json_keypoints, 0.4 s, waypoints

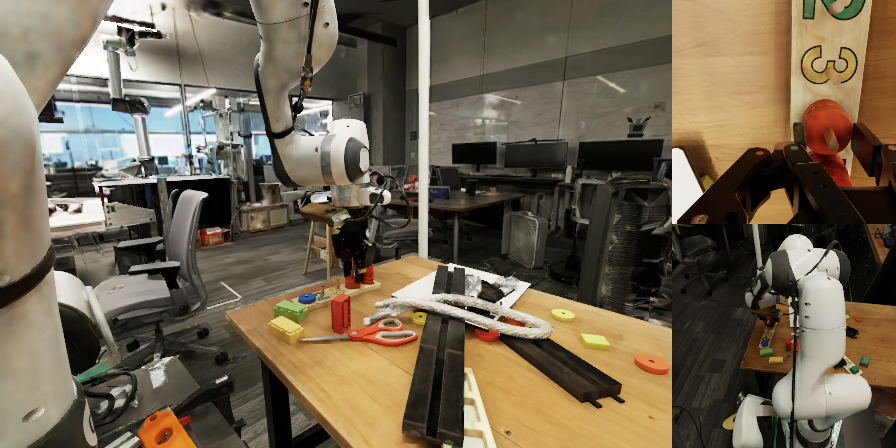R 559 251 39, 0 0 -100, 7 100 0, 36. Camera 76 -304 319, 60 77 -21, 78 -62 -3
{"arm": {"points": [558.3, 250.8, 159.3, 556.9, 222.9, 39.3, 560.7, 278.3, 39.3]}}

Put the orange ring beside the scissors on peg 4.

{"arm": {"points": [557.3, 249.5, 161.3, 554.5, 211.2, 41.5, 559.7, 287.1, 41.2]}}
